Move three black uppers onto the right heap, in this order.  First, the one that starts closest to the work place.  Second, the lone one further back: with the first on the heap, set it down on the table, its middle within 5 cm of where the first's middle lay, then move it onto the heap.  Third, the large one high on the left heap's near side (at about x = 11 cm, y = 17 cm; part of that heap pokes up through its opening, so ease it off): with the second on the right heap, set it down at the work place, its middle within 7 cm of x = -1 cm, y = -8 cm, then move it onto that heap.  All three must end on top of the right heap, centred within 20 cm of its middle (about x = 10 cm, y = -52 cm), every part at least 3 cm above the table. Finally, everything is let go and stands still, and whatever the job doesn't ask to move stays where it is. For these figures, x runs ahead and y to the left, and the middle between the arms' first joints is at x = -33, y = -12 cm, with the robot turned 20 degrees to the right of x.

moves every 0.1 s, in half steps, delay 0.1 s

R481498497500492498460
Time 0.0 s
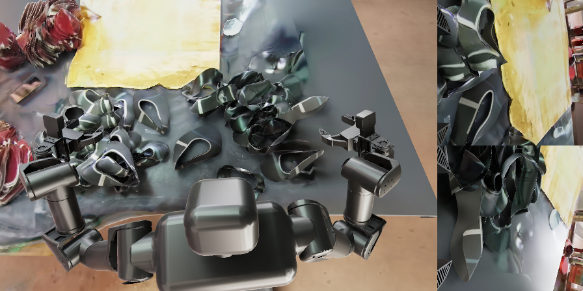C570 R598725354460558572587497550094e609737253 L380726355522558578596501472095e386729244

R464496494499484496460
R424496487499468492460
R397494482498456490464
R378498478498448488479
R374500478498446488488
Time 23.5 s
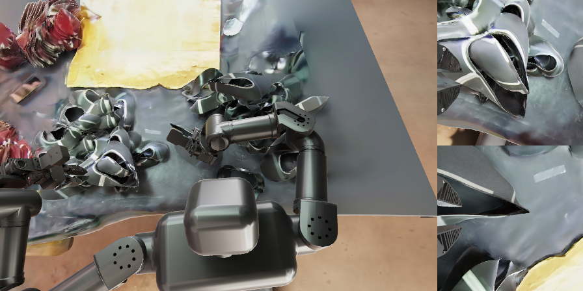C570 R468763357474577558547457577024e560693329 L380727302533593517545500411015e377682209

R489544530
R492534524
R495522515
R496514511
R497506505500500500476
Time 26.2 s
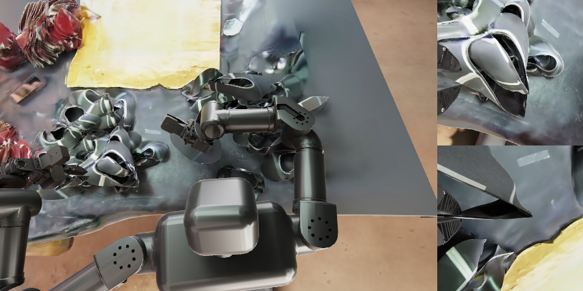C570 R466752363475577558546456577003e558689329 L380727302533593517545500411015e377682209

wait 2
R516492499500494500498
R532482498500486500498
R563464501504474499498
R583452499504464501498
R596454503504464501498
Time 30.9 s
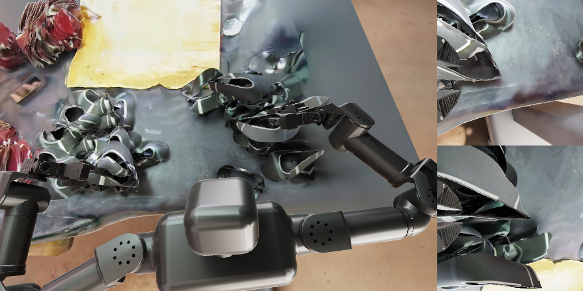C570 R547735365442574533482449584015e631681274 L398736299549587500489506401030e375681214

hold
hold
L506510501
L512522500
L524544496
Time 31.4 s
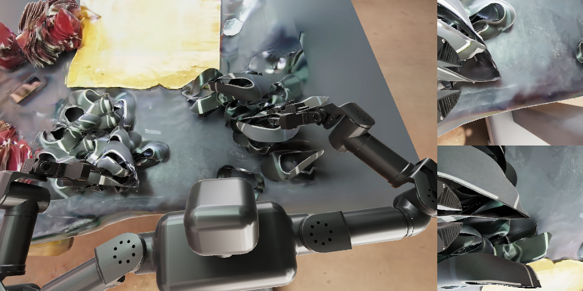C570 R547735365442574533482449584015e631681274 L399737299549587501489507401030e375680214

L532558496
L533562494
L531558494
L526546495
L522536496
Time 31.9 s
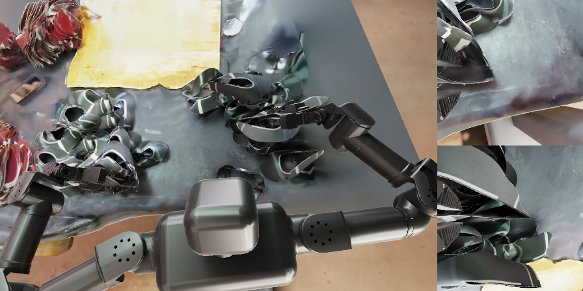C570 R547735365442574533482449584015e631681274 L405750299549587501489507401030e374680215

L514524497
L509516496
L506508497500500500470
L504504497500500500470
L500502498500500500479
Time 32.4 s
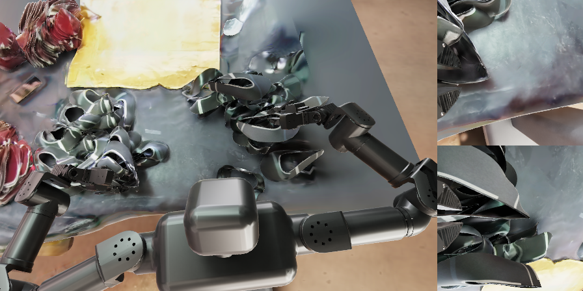C570 R547735365442574533482449584015e631681274 L408754299549587501489507401016e374681216

L500502498500500500492
L500502498500500500492
L500502498500500500492
L500502498500500502492
L500504498501500504492e502488498
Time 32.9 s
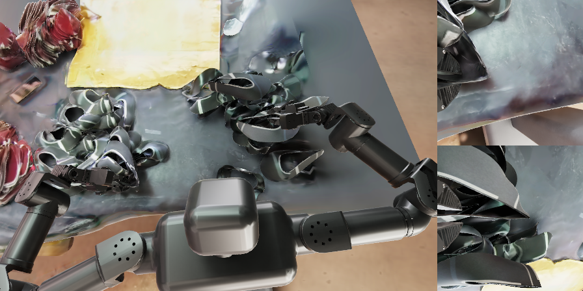C570 R547735365442574533482449584015e631681274 L408754299549587501489507401009e374680215

L502504498503500508492e503486493
L504506497504500511492
L506502497504500511492
L508500497506500511492
L508494499505500507492
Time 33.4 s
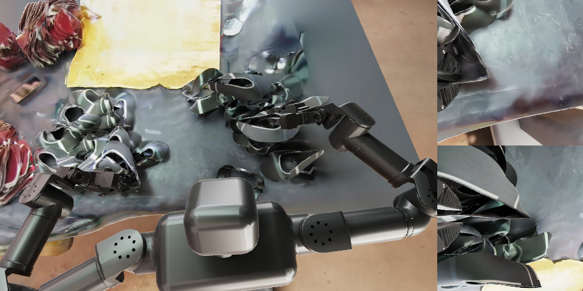C570 R547735365442574533482449584015e631681274 L409755298542591504488509401009e375678214

L510486500
L511476502
L510470500
L510468500
L510468500
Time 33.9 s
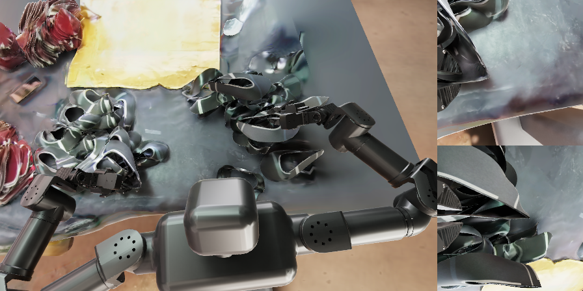C570 R547735365442574533482449584015e631681274 L411751297540592504488510401009e376678211

L508474501
L506482501
L502490502
L501494504
L501496504
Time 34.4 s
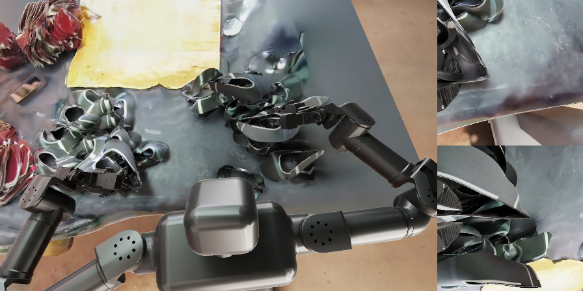C570 R547735365442574533482449584015e631681274 L413747297540592505488510401009e377677210

L501496504
L501496504
L501496504
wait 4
L502492498
L506486497
L509468494
L513456494
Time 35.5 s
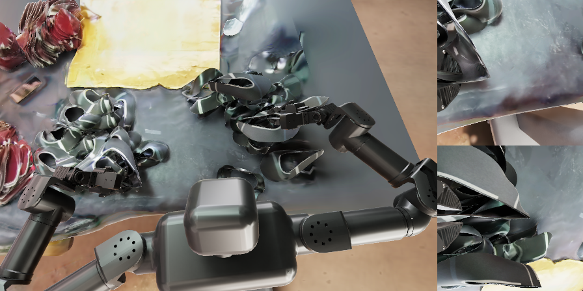C570 R547735365442574533482449584015e631681274 L414744296540591505488511401009e377677209

L520434498502498500492
L527420501
L557428524503490495492
L588446545503482493492
L606470548503478493492
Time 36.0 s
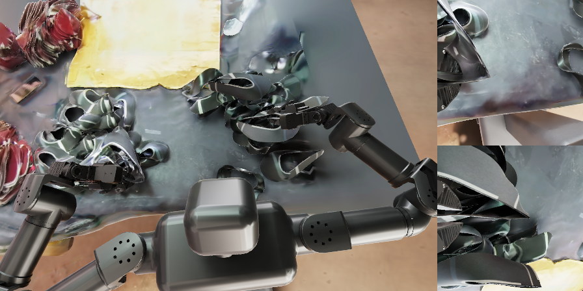C570 R547735365442574533482449584015e631681274 L423728299543590508495511401009e376677211

L610484547503474495492e469496597
L600496535502476498492e475496606
L588506523502480500492
L579510518502480502492
L572508517502482502492
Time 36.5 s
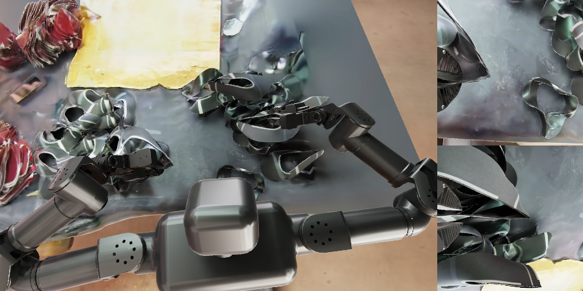C570 R547735365442574533482449584015e631681274 L448727309544588519520511403009e370678236

L559508513504486501492
L549508511502486502492
L546510508500486502492
L546512508500486502492
L550522507500482502492
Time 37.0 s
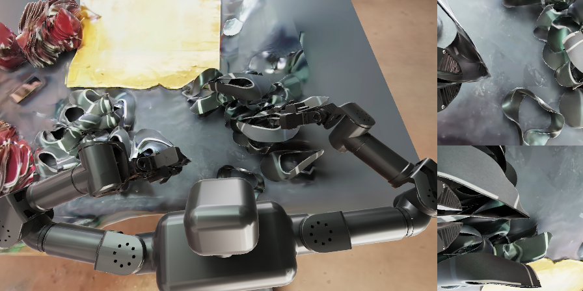C570 R547735365442574533482449584015e631681274 L463729311539588527533514407009e373678264

L556530504500480502492
L557540500498480502492
L559544499498480502492
L558558497497482505492
L556572496497482505492
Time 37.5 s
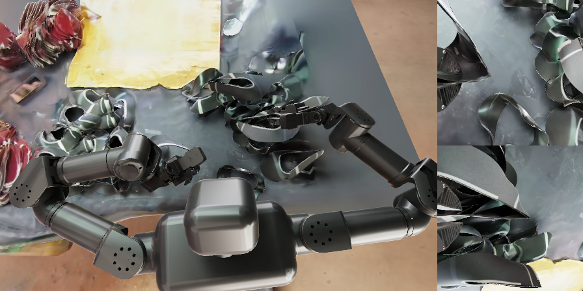C570 R547735365442574533482449584015e631681274 L478737314532588536550517415009e382677282

L544582494496486503492
L533586492496490503492
L521582492496494501492
L513580492496496501492
L505574493
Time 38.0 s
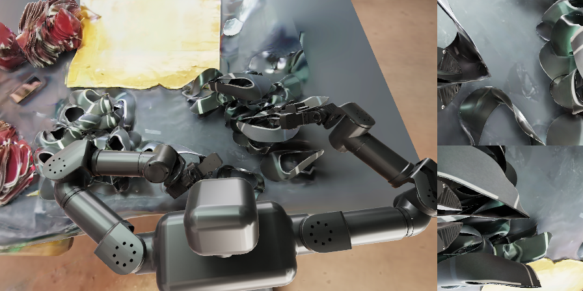C570 R547735365442574533482449584015e631681274 L487755314527588539558518420009e391687294

L501572492e505560493
L499554492e500548490
L499538492
L499522496
L497516496
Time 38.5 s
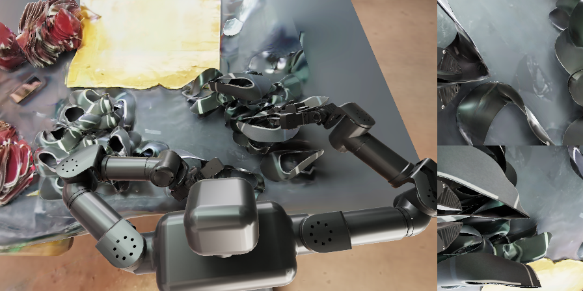C570 R547735365442574533482449584015e631681274 L488767314527588538558517420009e392697293

L500510498
L500506498
L499504496
L498504498
L498504498
L498504498
L500502498
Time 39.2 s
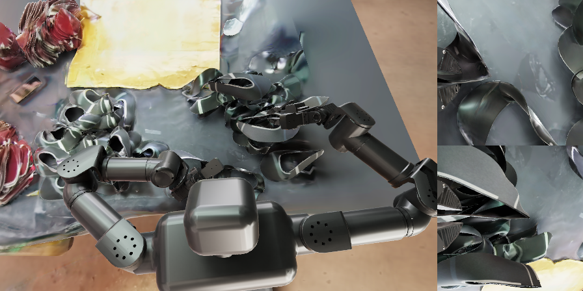C570 R547735365442574533482449584015e631681274 L488769313527589538558517420009e392698293

hold
hold
L500500500500500500514
L500500500500500500514
L500500500500500500512
L500500500500500500506
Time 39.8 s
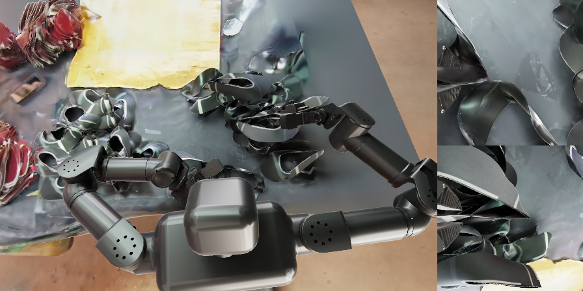C570 R547735365442574533482449584015e631681274 L487769313527589538558517420019e392698293

hold
hold
hold
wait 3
R482496489498504500521 L497492494
R466492480494510503521 L494482491
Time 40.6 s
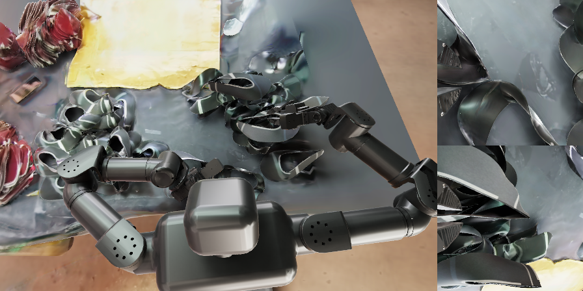C570 R547735364442574533483449584017e631681274 L487769313526589538558517420022e392697293

R431488458491518508516 L489460486
R408488442486526511506 L485442483
R390500421482526511500 L474428480504500497500
R391510418481526510500 L464422482503500495500
R395526414481524508500 L440424495502500487500
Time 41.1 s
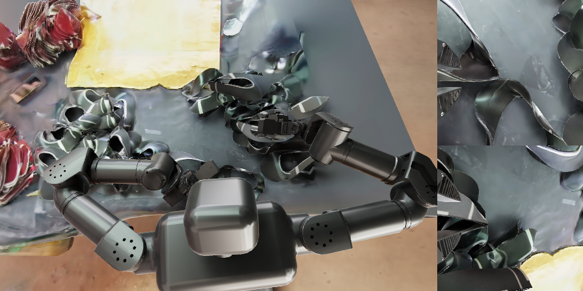C570 R527734352443574537508461592036e628680282 L483757307527589537559515420022e386691286

R401532416481524508500 L422430508501500482500
R407546413479522508500e437538597 L408438517503496483500
R411554415479522506500e430560592 L408444517501498486500
R415560416477520506500 L404452511500498490500
R420562421477518508500 L403454512501498494500
